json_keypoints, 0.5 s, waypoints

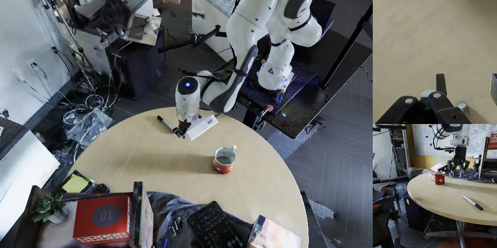R 599 -67 107, -8 -5 -100, 98 -17 -7, 46. Camera 1058 350 1048, -43 -40 -81, -69 72 2
{"arm": {"points": [607.9, -60.7, 226.3, 566.2, -61.5, 109.1, 630.9, -72.4, 104.6]}}

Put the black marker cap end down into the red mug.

{"arm": {"points": [592.4, -150.8, 187.6, 558.3, -164.8, 68.9, 623.5, -169.1, 68.6]}}
